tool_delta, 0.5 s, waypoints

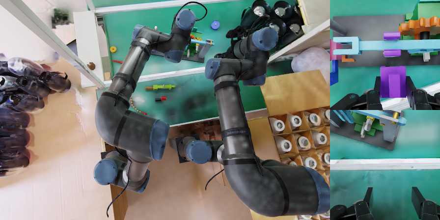R 366 737 392, -5 97 26, 98 0 18, 55. L 136 812 511, 4 96 26, 99 0 -13, 34. Camera 994, 8 99 15, 100 -8 0

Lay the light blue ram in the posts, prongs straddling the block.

R500500500500500500501 L505499502500500500466
